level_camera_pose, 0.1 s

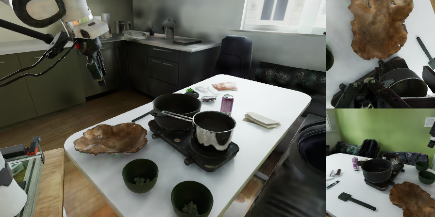R -218 227 682, 14 95 27, -17 -24 95, 68. Camera 567, 0 45 89, 100 0 0
R446557420514595527483476595068

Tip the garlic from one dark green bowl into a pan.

R456562407504597523502477597036
